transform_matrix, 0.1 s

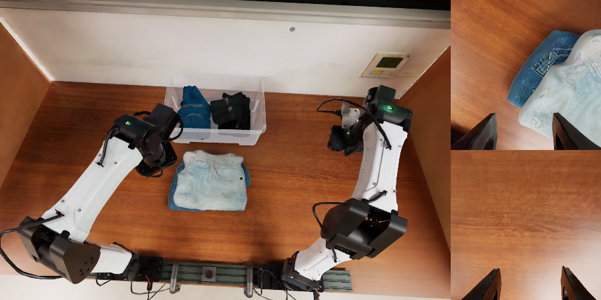R 370 -365 236, 24 1 -97, 2 -100 -1, 41. L 274 164 225, 14 9 -99, 52 -85 0, 41. Camera -1 -30 893, 45 1 -89, 5 -100 2
right matrix: 0.970 0.017 0.243 0.370 0.015 -1.000 0.012 -0.365 0.243 -0.008 -0.970 0.236; gripper: 0.041
left matrix: 0.840 0.524 0.144 0.274 0.517 -0.852 0.085 0.164 0.167 0.003 -0.986 0.225; gripper: 0.041

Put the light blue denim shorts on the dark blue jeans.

right matrix: 0.970 0.017 0.242 0.370 0.015 -1.000 0.013 -0.365 0.242 -0.009 -0.970 0.236; gripper: 0.042
left matrix: 0.890 0.419 0.180 0.272 0.413 -0.908 0.072 0.195 0.194 0.010 -0.981 0.239; gripper: 0.042
